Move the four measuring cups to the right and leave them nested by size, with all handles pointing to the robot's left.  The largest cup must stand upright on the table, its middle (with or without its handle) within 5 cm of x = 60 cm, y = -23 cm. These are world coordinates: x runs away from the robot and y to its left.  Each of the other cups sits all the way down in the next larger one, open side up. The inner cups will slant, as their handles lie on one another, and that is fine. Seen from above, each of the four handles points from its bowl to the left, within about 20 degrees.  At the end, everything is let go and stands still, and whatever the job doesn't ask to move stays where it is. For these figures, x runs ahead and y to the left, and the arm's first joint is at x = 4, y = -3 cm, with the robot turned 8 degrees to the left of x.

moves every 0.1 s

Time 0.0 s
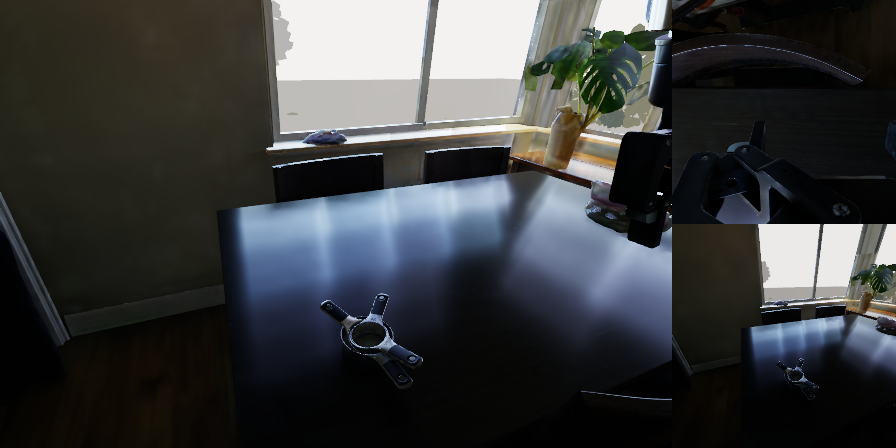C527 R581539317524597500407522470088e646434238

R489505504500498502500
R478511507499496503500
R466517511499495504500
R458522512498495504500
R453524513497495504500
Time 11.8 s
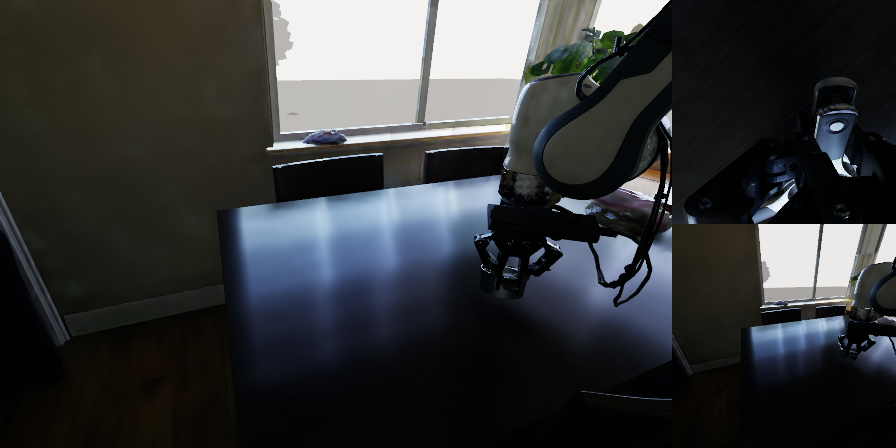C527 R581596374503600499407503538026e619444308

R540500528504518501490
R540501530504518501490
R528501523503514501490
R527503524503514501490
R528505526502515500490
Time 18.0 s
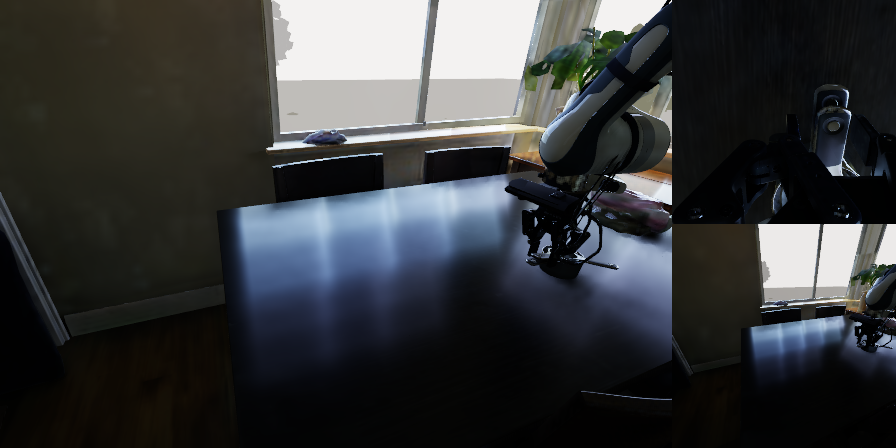C527 R617602407499600499463500593044e627456324

R496500502
R498500503501499499460
R499500503501499499460
R499500503501500499460
R499500503501500499470
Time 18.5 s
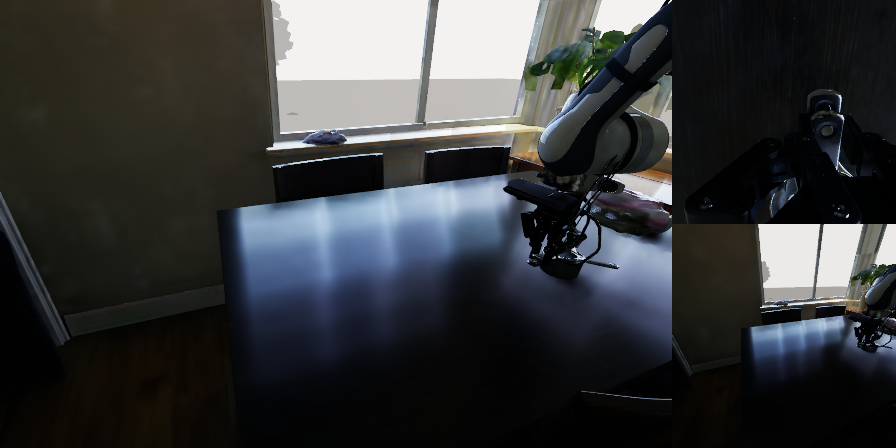C527 R616602407499600499462500593025e627456324

R500500503501500499474
R500500503501500499474
R501500503501500499474
R501500503
R502500503
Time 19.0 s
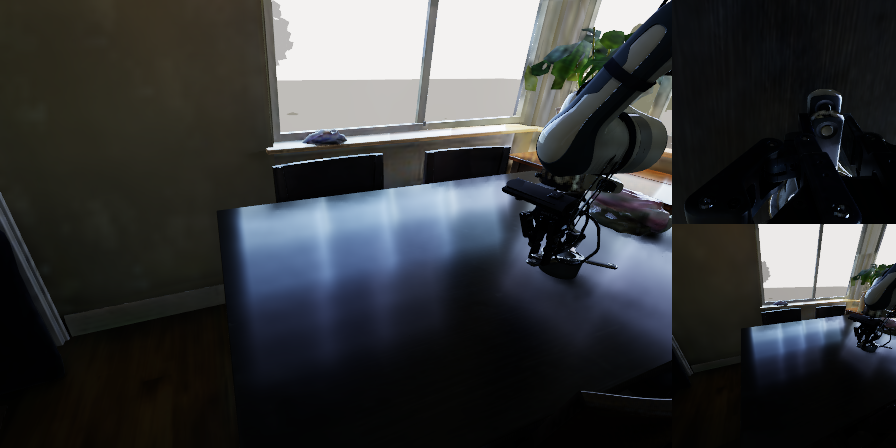C527 R615602407499600500462500592025e626456324

R502500502
R502501502
R502495499
R503489497
R503489499
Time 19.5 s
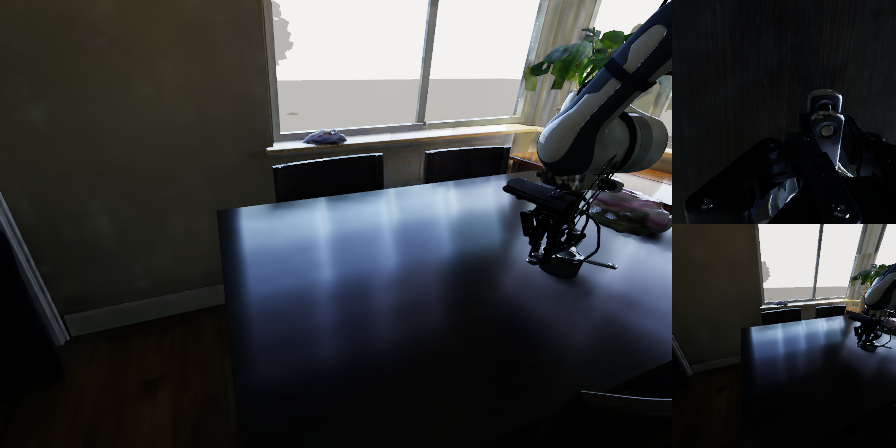C527 R616602408499600500462499592025e626456324

R502489501
R501490500
R500492498
R500493496
R500494495
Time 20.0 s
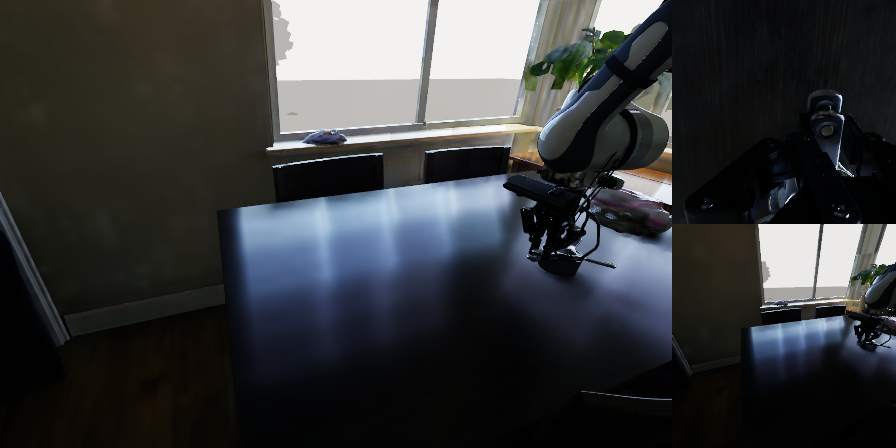C527 R616601409499600501462498593025e626456324

R500494495
R500494495
R500494495
R500495495
R500497495
R500499496
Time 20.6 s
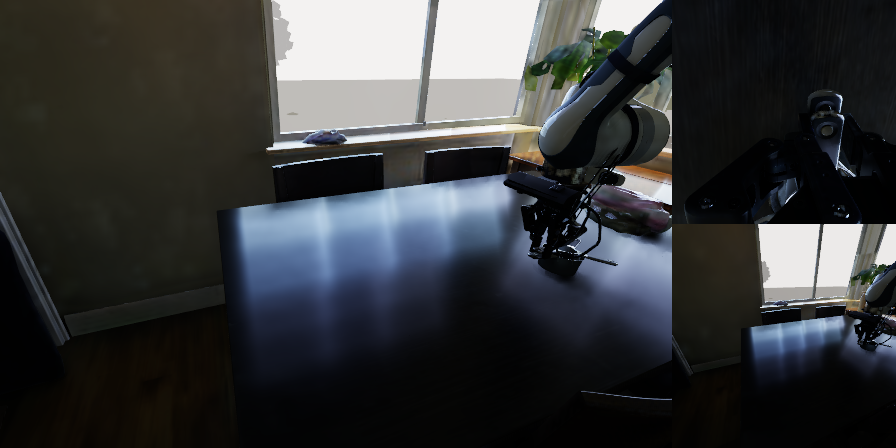C527 R616599409500600501462499593025e626455323

R500501496
R500501497
R500501498
hold
hold
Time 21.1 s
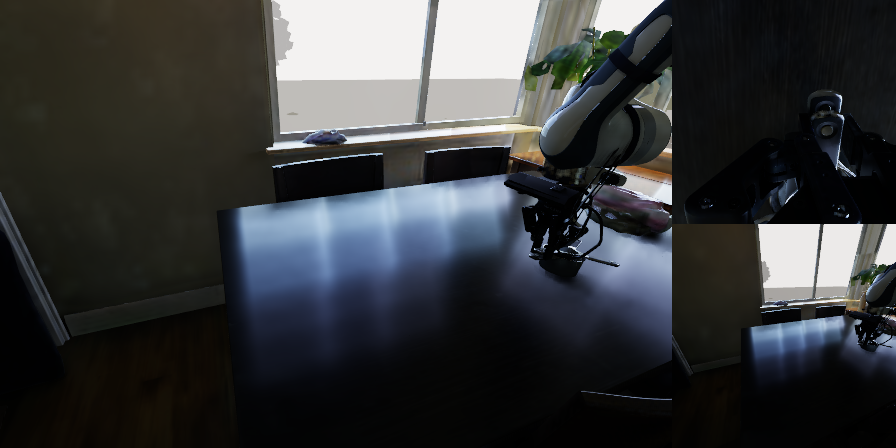C527 R616599408500600500462500593025e626455323

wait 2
R499503501
R498506501
R497508502
R498508501
R498509500
R498508501500500500514
R498508502500500500514
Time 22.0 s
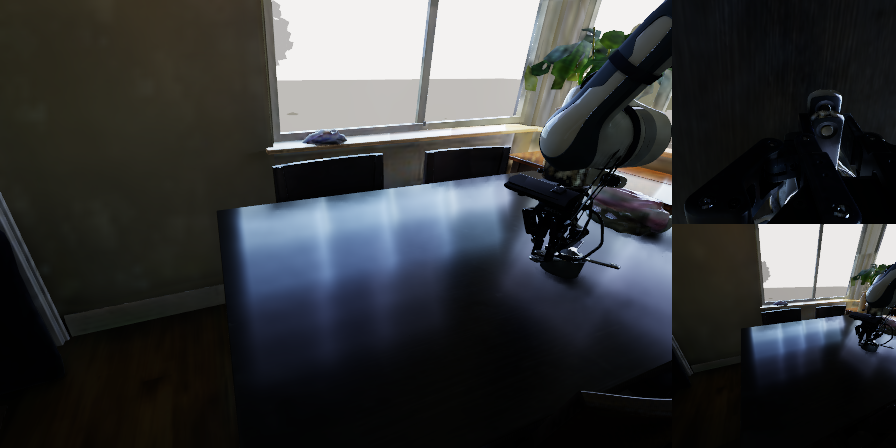C527 R616600407500600499462501593029e626455323

R498507503501500500514
R499507504501500500508
R499507504
R499507504
R499507504
R499506504
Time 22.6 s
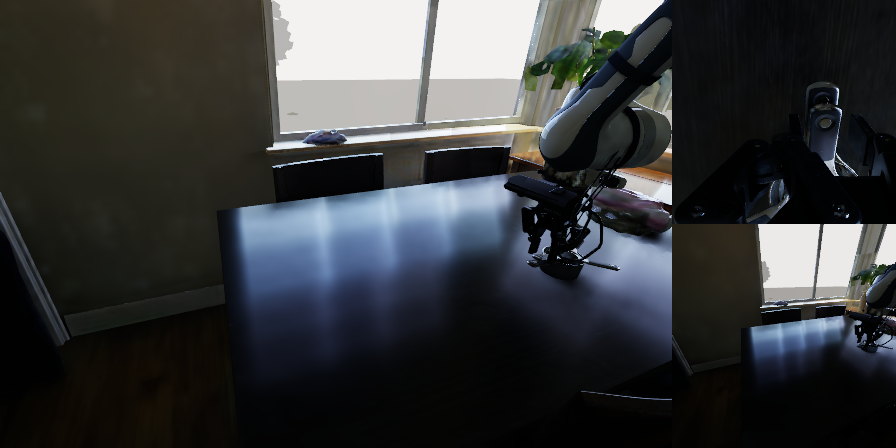C527 R616600407500600499462501593040e626455323

R499505504
R499503504
R499501503
R499500503
R499499503
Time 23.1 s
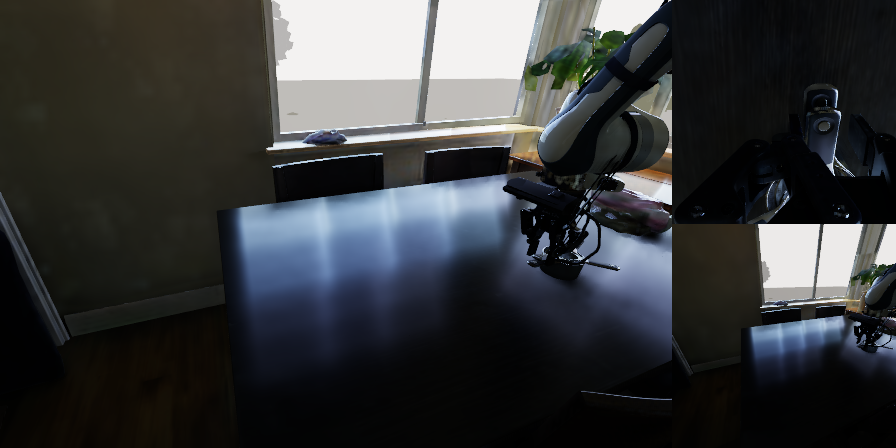C527 R616602407500600500462500593040e626456323

hold
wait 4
R500500496
R500501493499499500500
R500501493
R500500494
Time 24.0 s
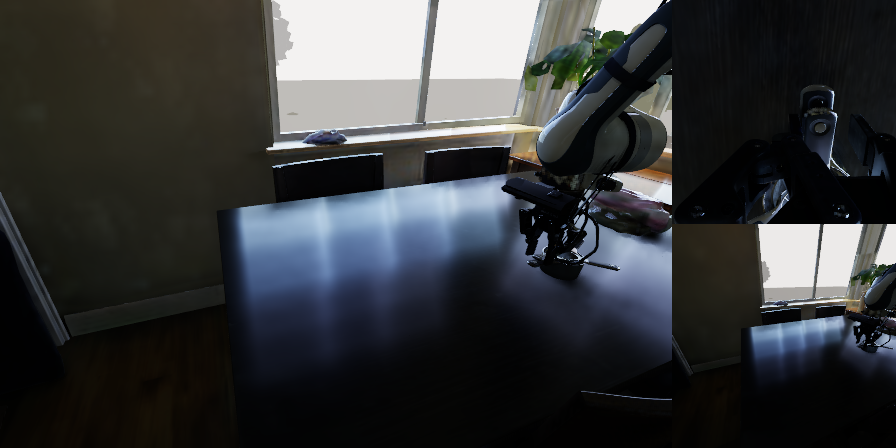C527 R615602408500600500462500592040e626456324

R501500494499499500460
R501499495500499500460
R501499495500499500463
R501499495500499500473
R501499495500499500474
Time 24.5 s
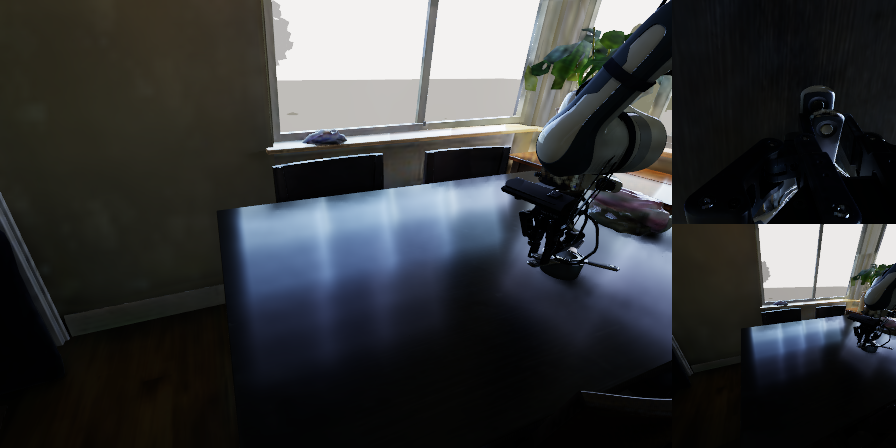C527 R615602408500600500462500592025e626456324

R502499495500499500474
R502499495500500500474
R501499495
R501499496
R501499498
hold
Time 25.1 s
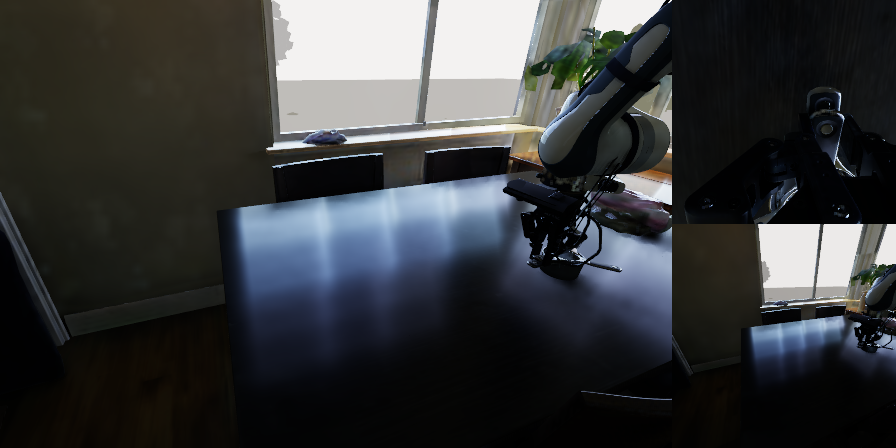C527 R616602406500600500462500592025e626455323

R501492499
R502486497
R502486500
R502487504
R502491506
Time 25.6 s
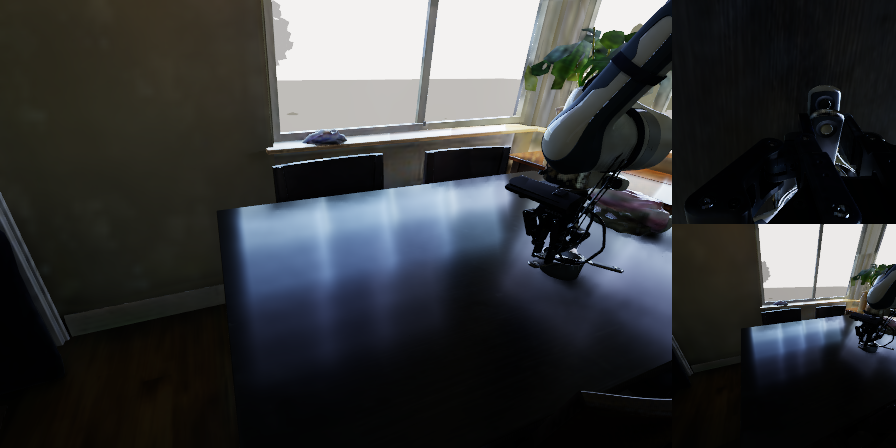C527 R616600406500600500462499592025e626454322

R502494505
R502495504
R502495504
R502495504
R502495504
R502495504
R502496504
R501497504
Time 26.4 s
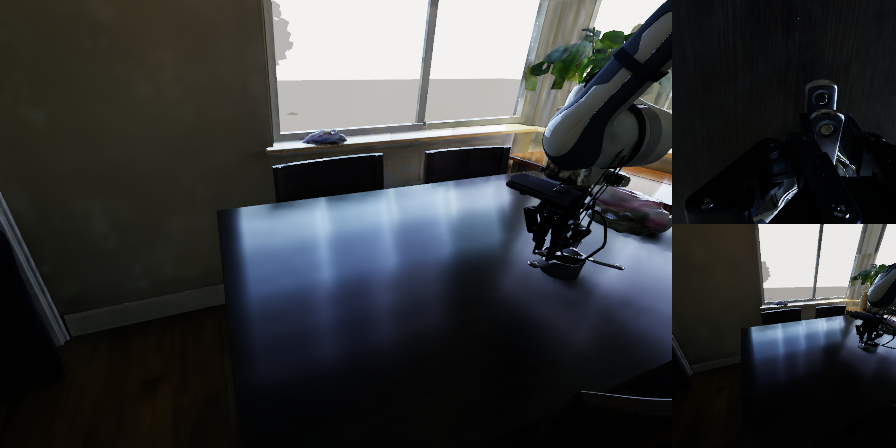C527 R616599406500600500462499592025e626453321

R500499503
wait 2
R500502500
R500502500
R500502500
R500502500
R500502500
R500502500
R500502500
R502503495502491499490
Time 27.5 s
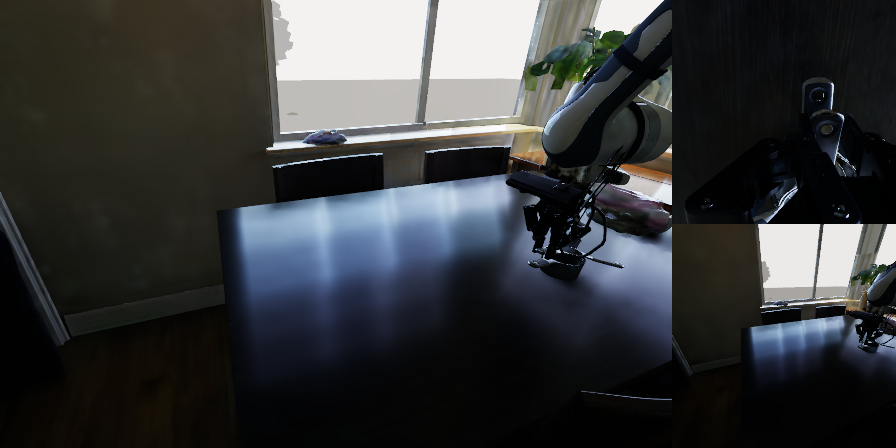C527 R616598407500600500461500592025e627453321

R504504489505483499490
R507505485508477498490
R509504482510475498490
R511501480511474498490
R511498479511473498490
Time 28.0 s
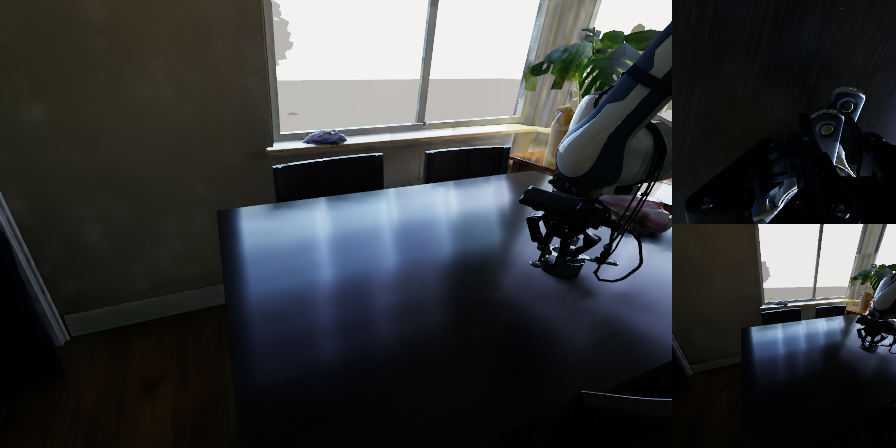C527 R620602403503600508437495577025e627453321

R512495480510472498490
R513496479509472498490
R514497480509472497490
R514498481509472497490
R515498482508473496490
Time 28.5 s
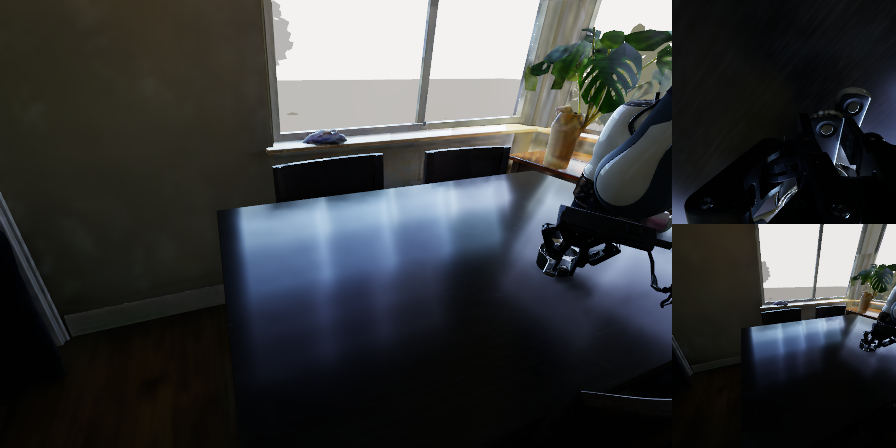C527 R625603399502598519413492549025e631451320

R517499484508473496490
R519498486507473495490
R520499488507472495490
R520498490506472495490
R519499492505472496490
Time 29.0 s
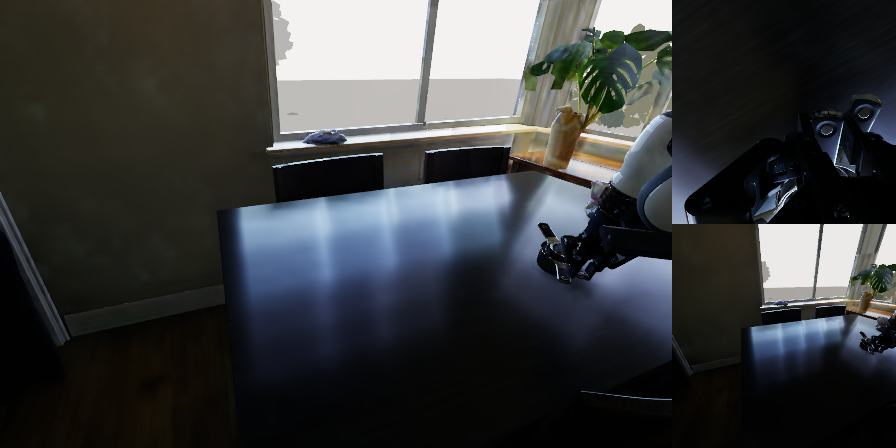C527 R631604396502597526402497519025e634451320

R519499495504473497490
R518498497504473497490
R516498500503473498490
R513498502503472499490
R512497505502472499490
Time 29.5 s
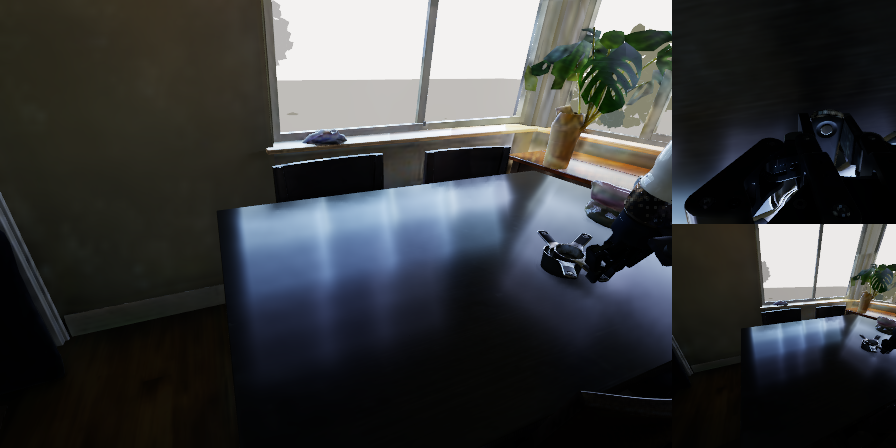C527 R640604394498596527402503480025e645451320

R513497508502472499490
R513498511502472498490
R512498513502472498490
R511498515501472498490
R510498516501473498490
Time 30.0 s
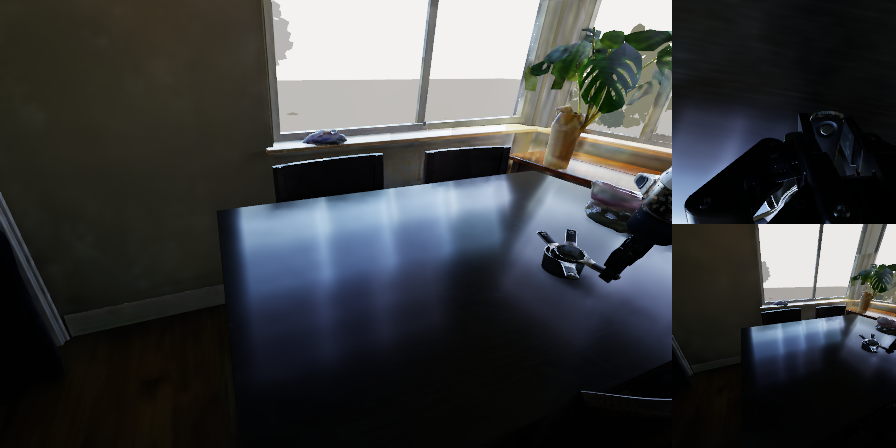C527 R647604396493597525416508447025e662453318

R509497518501473498490
R508496519502472498490
R506495520502472498490
R505495522502472498490
R504495523501472498490
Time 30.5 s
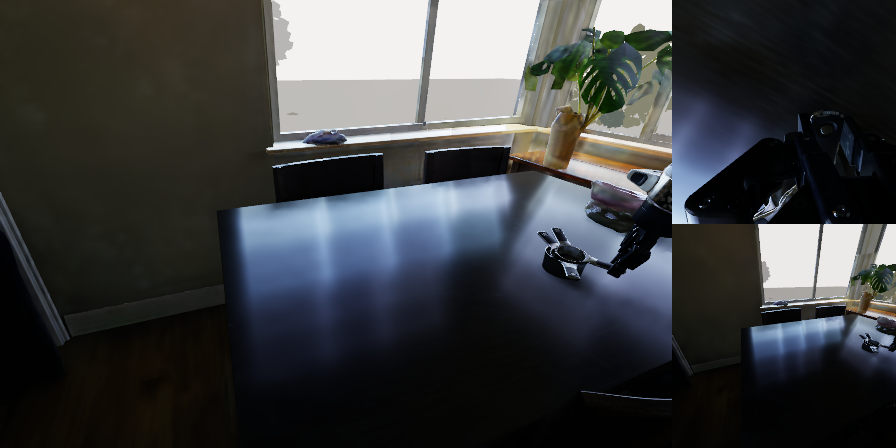C527 R653603400491597521440511421025e675457314

R503494524501472498490
R502494525502473498490
R501494526502473498490
R499494526502473498490
R498493527501473498490
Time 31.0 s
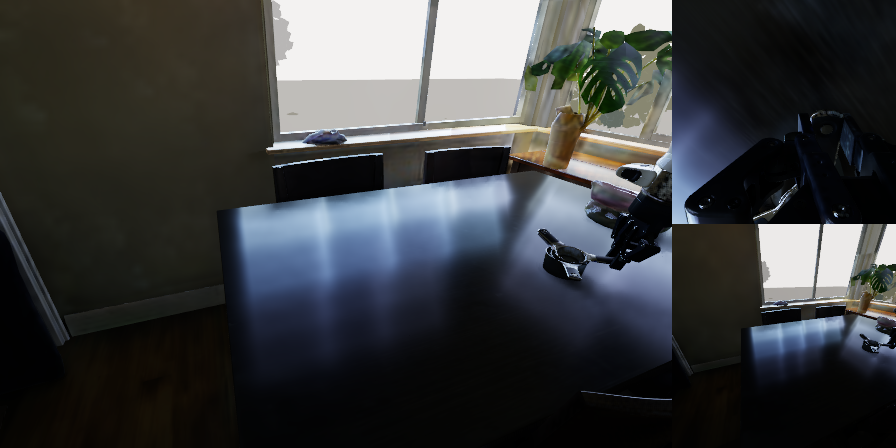C527 R656602406491598516472512405025e682462313

R497493528501472498490
R496492528501472498490
R495492528501473498490
R494493528501473498490
R492493528501473498490
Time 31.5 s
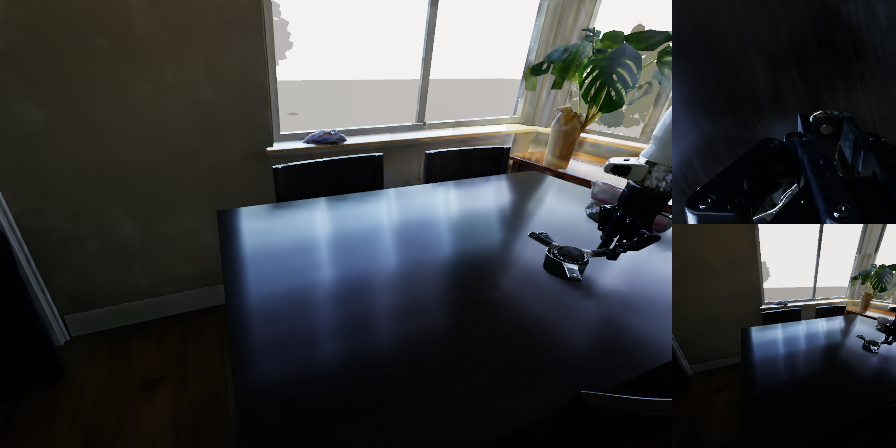C527 R657601413492599510507511401025e685467316

R491494528501473498490
R489495529501473498490
R487496529501473497490
R485497528501474497490
R485497525501477497490
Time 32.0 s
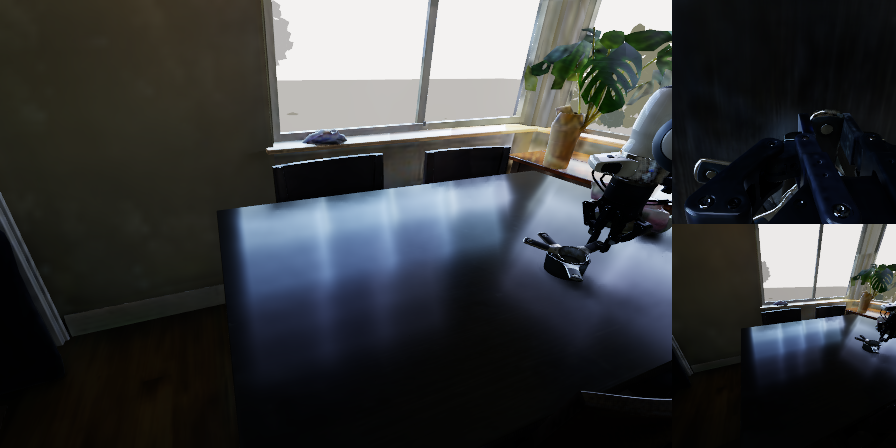C527 R655600419495600506541508409025e685471319

R486497523501481498490
R488496518501487500490
R489496517501488500490
R489496516501488500490
R487496517502487499490
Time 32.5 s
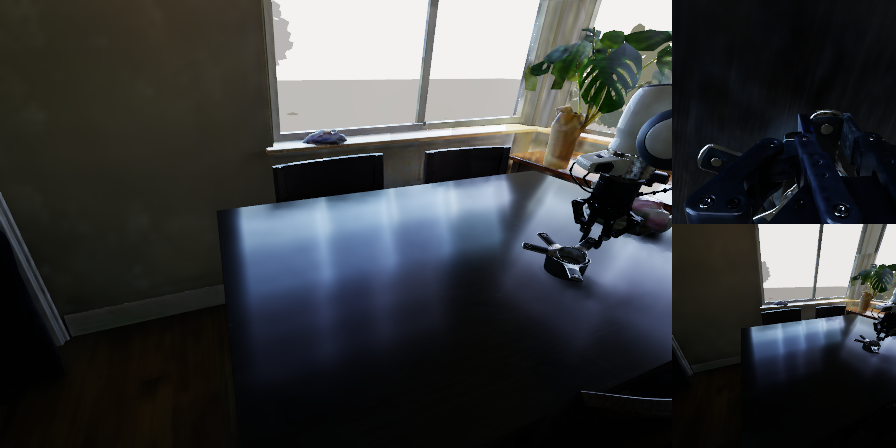C527 R654600423497600504557505418025e684474322

R486496517502487499490
R487497514502491500490
R489496512501495501490
R491496510501498501490
R492496509
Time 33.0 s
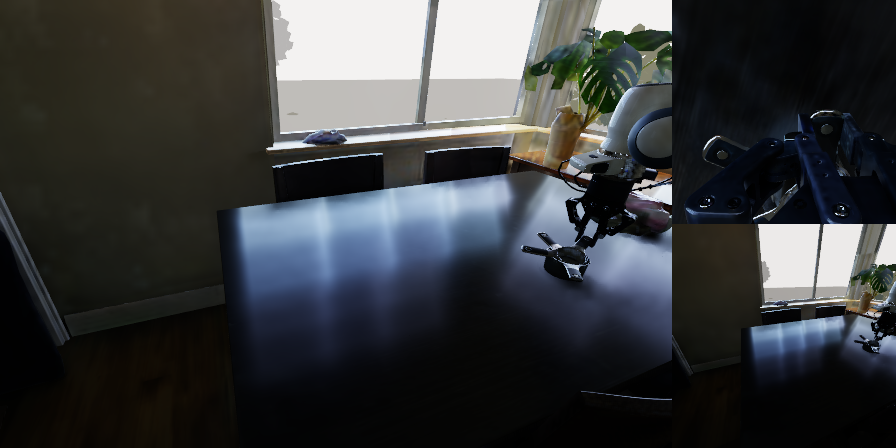C527 R652600424499600504564503423025e683475324

R492496509
R491496508
R492497507
R494498505
R497499503
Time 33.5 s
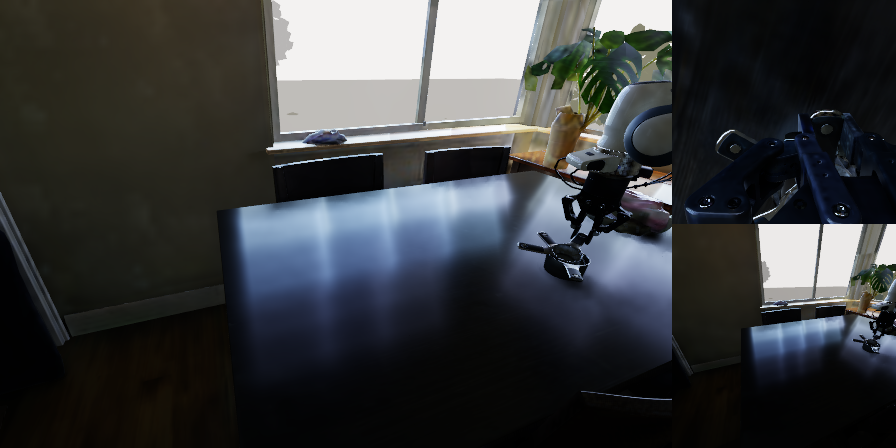C527 R650599426498600505565505424025e682476324

hold
hold
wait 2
R499500501500497500490
R497500503500494500490
R495500505500488500490
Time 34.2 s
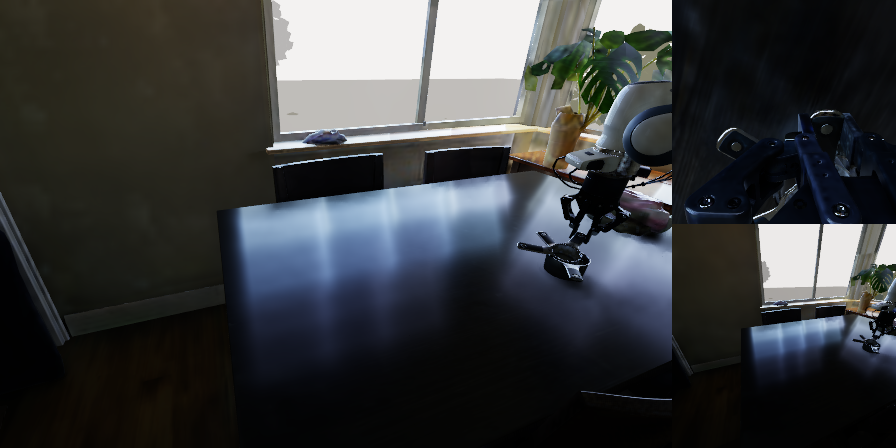C527 R650599427497600505567505426025e682476325

R493501507499485500490
R491501509498481500490
R490502510498479499490
R489502511498477499490
R488502510499476499490
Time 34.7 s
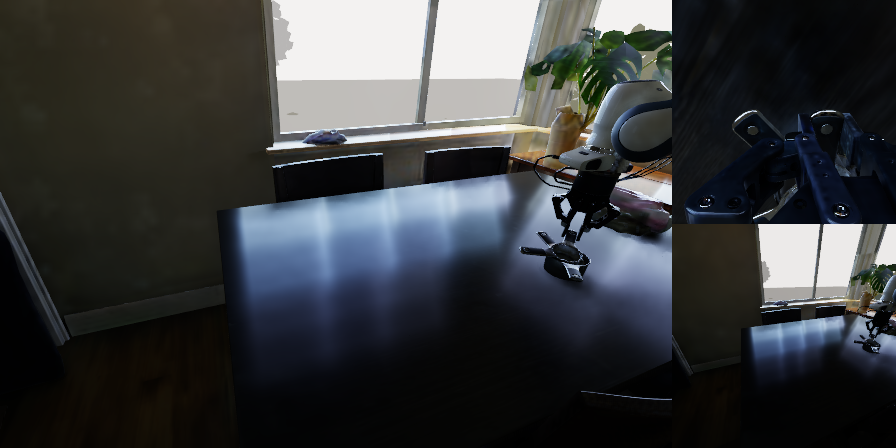C527 R646599430497600503583505445025e681479327

R488502509499476499490
R488502508499476499490
R488502507499476499490
R488501506500476499490
R488501505500476499490
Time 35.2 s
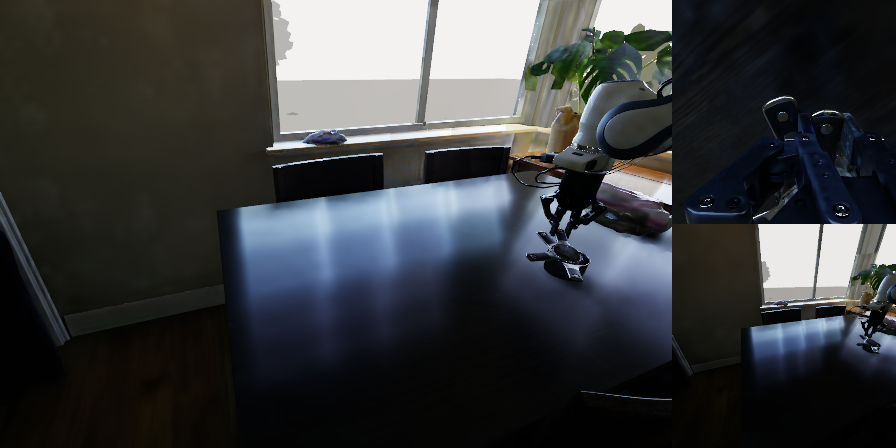C527 R641599433496600502596505472025e680482330

R488501504500476499490
R492501502500483499490
R492501502500484499490
R493500501500485499490
R493500500500485499490
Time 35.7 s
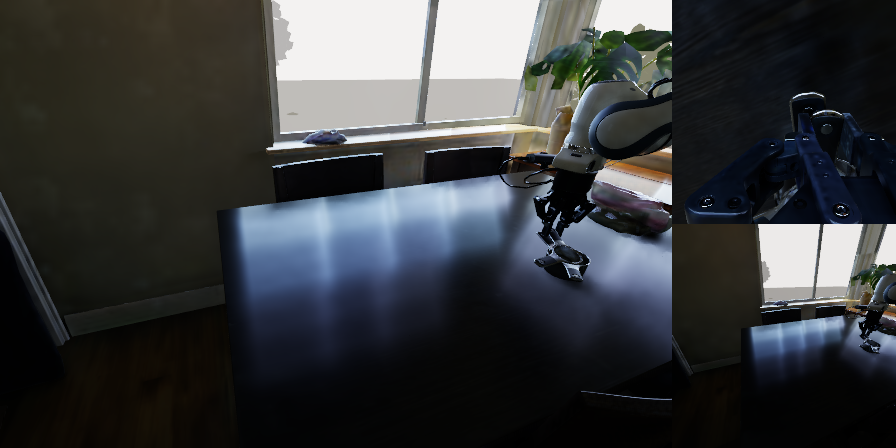C527 R637599434495600502600505494025e679484331

R493500500500485498490
R493500499501485498490
R495500499500489498490e505509500
R496500498500491499490e507510499
R496500498500492500490
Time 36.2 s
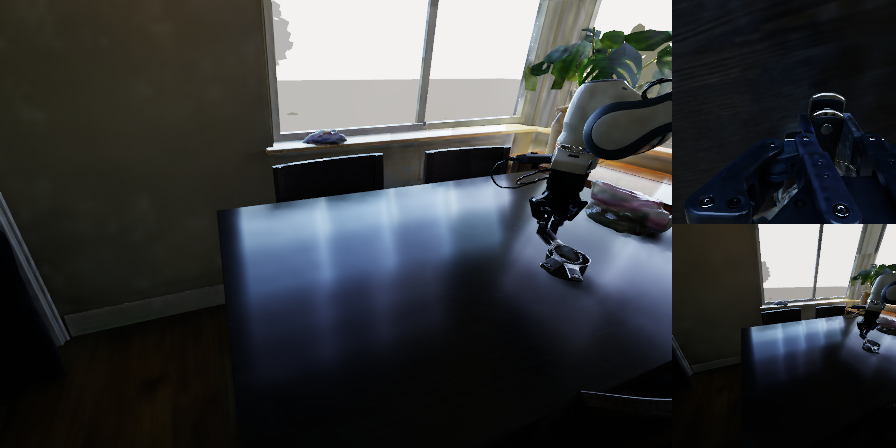C527 R633599434497600503600503509025e679485332

R499501498500495501490
R502500498500497500490
R503500497
R503499497
R503499497
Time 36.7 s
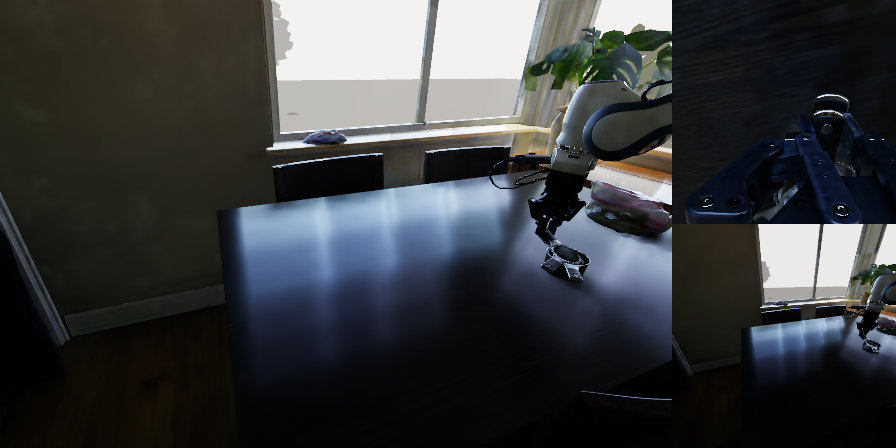C527 R633599434497600503599503512025e679487332

R503499497
R502499497
R501500497
R500500497
R500500497
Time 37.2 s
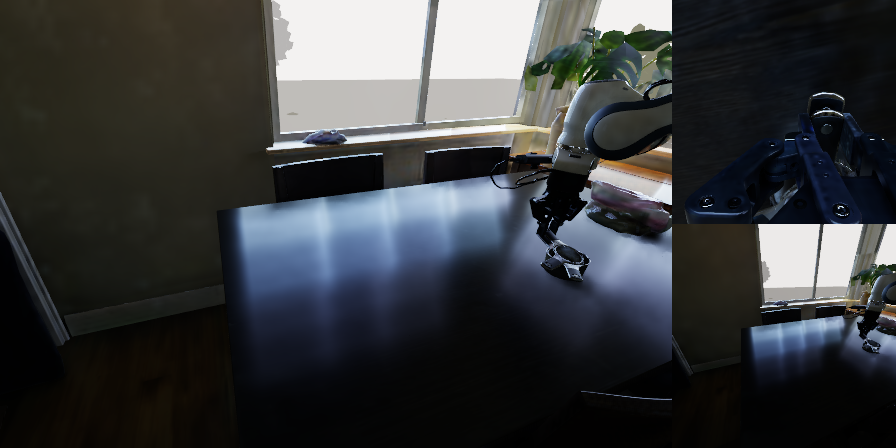C527 R634599434497600503599503513025e680487331

R499500498
R499500498
hold
hold
hold
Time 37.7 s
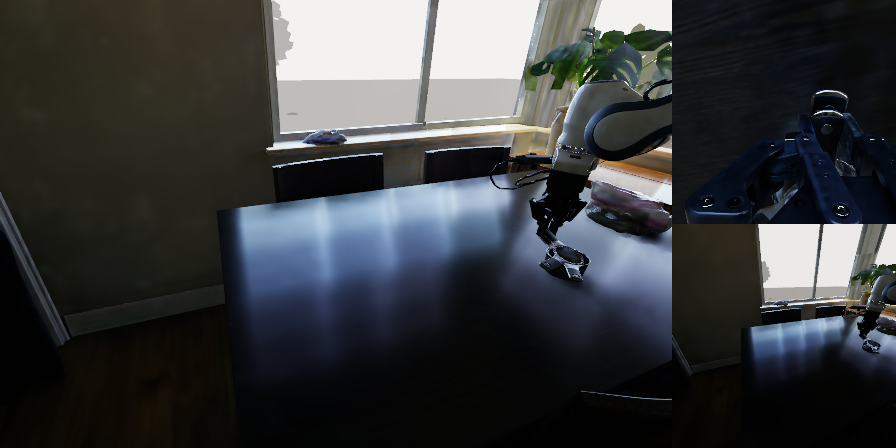C527 R633599433497600503599503513025e680487331

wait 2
R502503502500502500490
R503506504500504500490
R503506503500504500490
R502505502500504500490
R501504502500503500520e503507501
R501504502500503500520e503507501
R500504502500502500520
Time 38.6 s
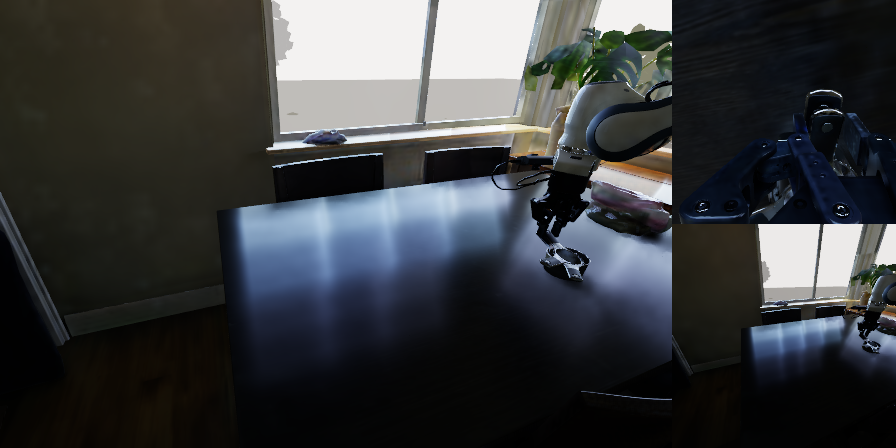C527 R634600433497600503599503512038e681487331

R499503502500502501512
R499503502
R499503502
R499503502
R499503502
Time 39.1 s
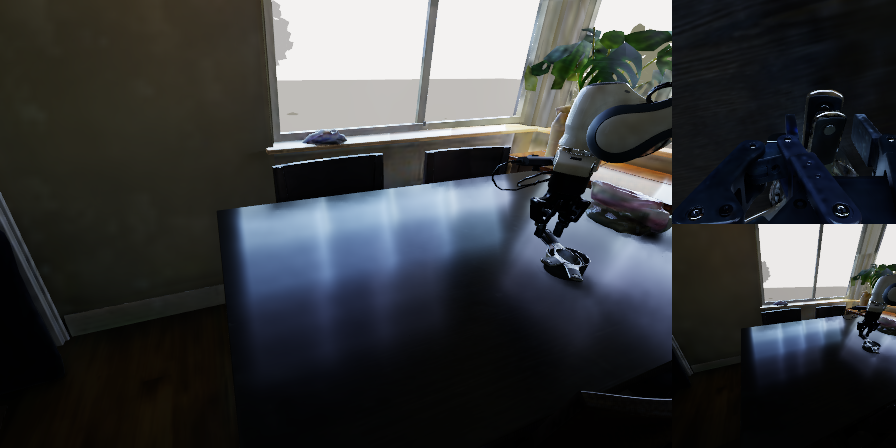C527 R634600433496600503599503510045e681488331

R499502502
R500500502
R500500502
hold
R499492499500508499500
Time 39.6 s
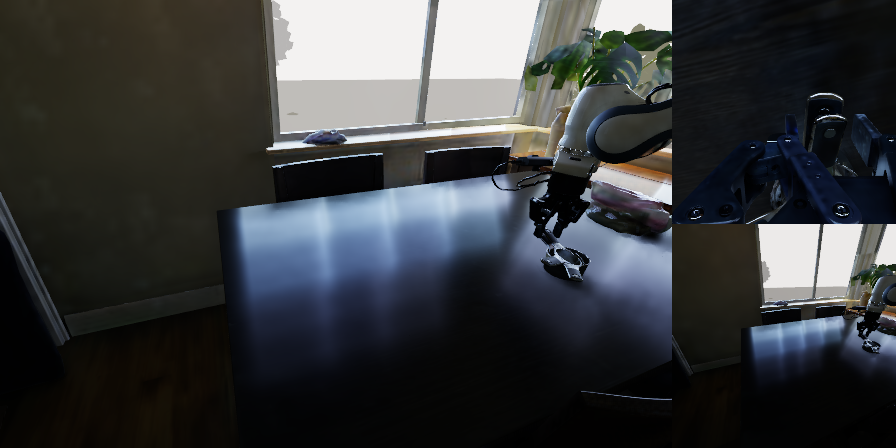C527 R634601434496600503600504509045e682489331

R498485497500515499500
R496480491501521499500
R496477485501523499500
R495477475501524499500
R494478468501525499500
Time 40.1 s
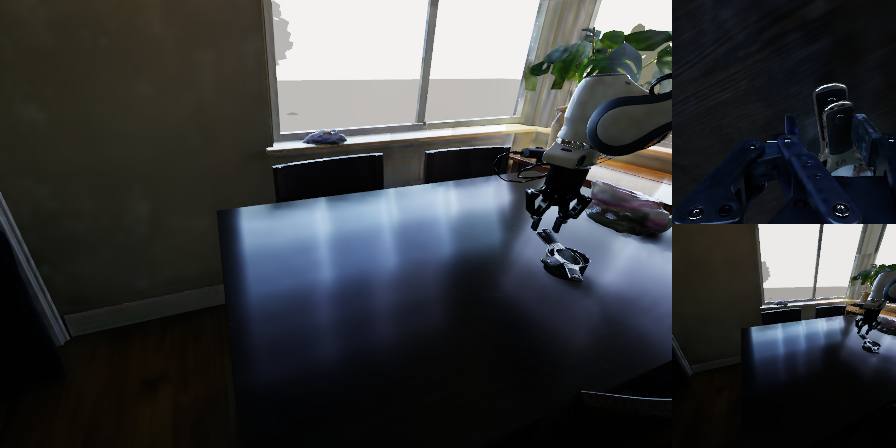C527 R631596432496600504598505483045e682485330

R492482462501526499500
R490484457501526500500
R489487454501526500500
R489488452502526500500
R489490450502526500500
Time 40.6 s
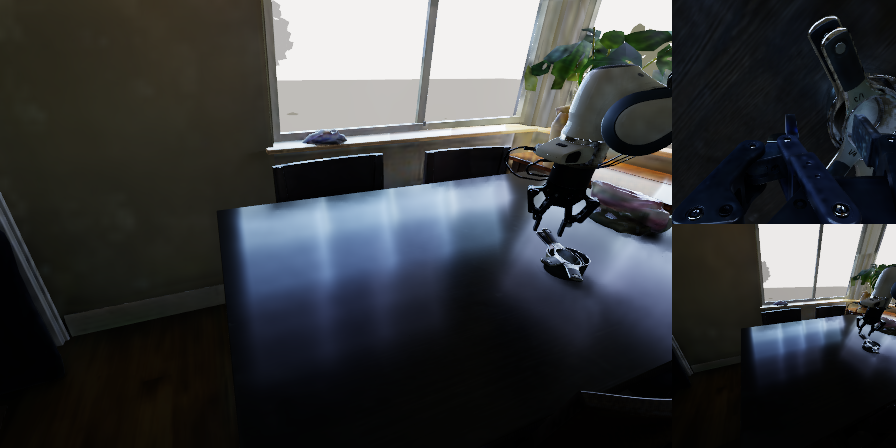C527 R625592421497600506587506452045e682476325

R490490450502525500500
R495492460501519499500e485457479
R497492464502517499500e483459480
R498492468502516499500
R500493471502516499500
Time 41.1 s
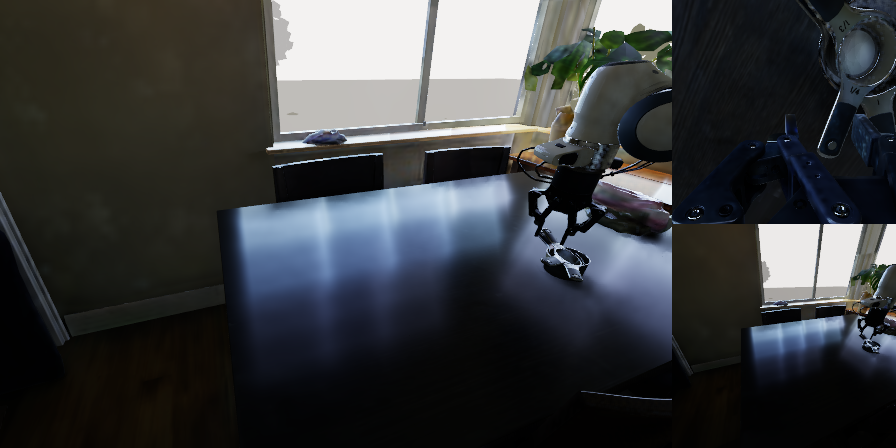C527 R620590410498600508574507433045e680467320

R503494475501513499500
R504495478502511499500
R505495481502510500500
R504496482502510500500
R505496483502510500500
